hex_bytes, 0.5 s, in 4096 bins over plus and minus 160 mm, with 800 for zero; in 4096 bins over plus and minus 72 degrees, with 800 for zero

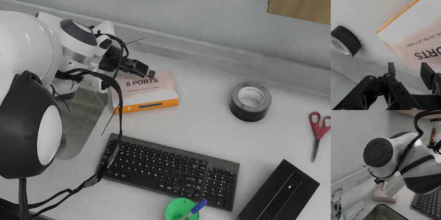R -57 714 663, 73 66 17, -62 53 58, 41. Camera 808, 0 80 59, 100 0 0

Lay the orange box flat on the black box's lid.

6816FDA70748A08ACA453
